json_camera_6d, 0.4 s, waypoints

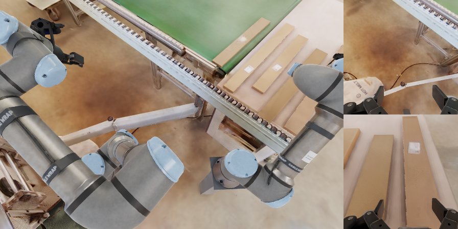R 956 -249 1136, 44 -5 90, 73 60 -33, 87. L -407 -197 724, -2 2 100, 100 -6 2, 88. Camera 962, -1 -48 -88
{"right": {"position": [0.956, -0.249, 1.136], "rotation": [0.519, -0.801, -0.298, 0.733, 0.597, -0.327], "gripper": 0.087}, "left": {"position": [-0.407, -0.197, 0.724], "rotation": [-0.058, -0.998, 0.021, 0.998, -0.058, 0.017], "gripper": 0.088}}

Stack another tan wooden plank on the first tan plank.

{"right": {"position": [0.982, -0.229, 1.116], "rotation": [0.516, -0.802, -0.302, 0.733, 0.595, -0.328], "gripper": 0.088}, "left": {"position": [-0.407, -0.197, 0.724], "rotation": [-0.058, -0.998, 0.021, 0.998, -0.058, 0.017], "gripper": 0.088}}
